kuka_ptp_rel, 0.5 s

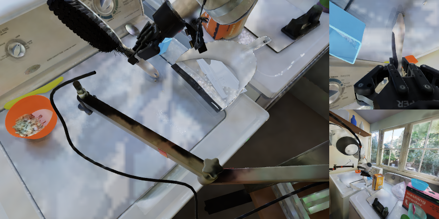R joints -3 41 51 -114 48 165 -86, 536 -464 83, 75 5 -66, 17 95 27, 23. Camera 566 -62 533, -13 -44 -89, -96 28 0

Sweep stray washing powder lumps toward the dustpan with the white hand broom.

PTP_REL {A1 -0.24, A2 0.07, A3 1.05, A4 -1.15, A5 1.11, A6 1.35, A7 -0.93}
GRIP(0.0)
